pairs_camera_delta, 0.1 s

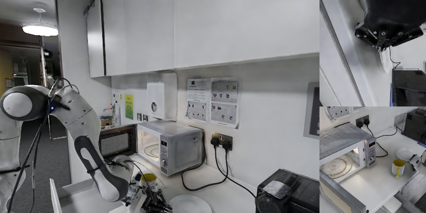R 41 445 748, 88 46 11, 47 -87 -10, 7. Camera 561, 0 -99 -13

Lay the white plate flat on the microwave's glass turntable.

position x=+0 y=-4 z=+1 rotation rx=-0.1 ry=+0.1 rz=-0.5 grip=-7
